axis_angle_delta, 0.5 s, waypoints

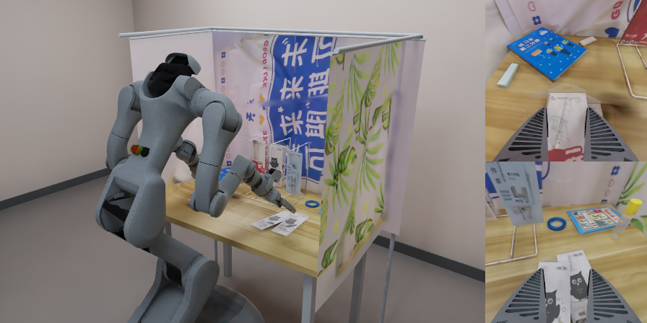R 457 -173 61, 68 -18 -71, -19 -98 6, 80. L 444 277 38, 61 12 -79, 20 -98 1, 69. Camera -992 -1146 915, 72 61 -34, 65 -76 0

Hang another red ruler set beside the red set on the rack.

right position: 0.4 -0.1 -2.3; rotation: 0.16 0.98 -0.08 5.4; gripper: 7.9
left position: 2.6 -8.6 0.1; rotation: 0.05 0.05 -1.00 5.1; gripper: 6.6
